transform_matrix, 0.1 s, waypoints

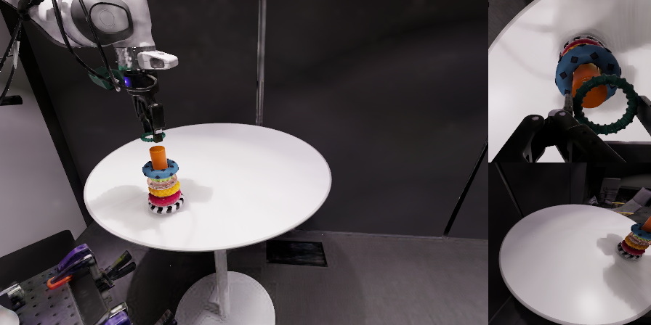R 439 132 224, 0 -2 -100, 9 100 -2, 65. Camera 185 -482 482, 61 63 -48, 72 -69 0
matrix: -0.996 0.088 -0.004 0.439 0.088 0.996 -0.023 0.132 0.001 -0.024 -1.000 0.224; gripper: 0.065

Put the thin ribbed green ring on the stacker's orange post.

matrix: -0.999 0.054 -0.004 0.437 0.054 0.999 -0.003 0.125 0.004 -0.003 -1.000 0.220; gripper: 0.025
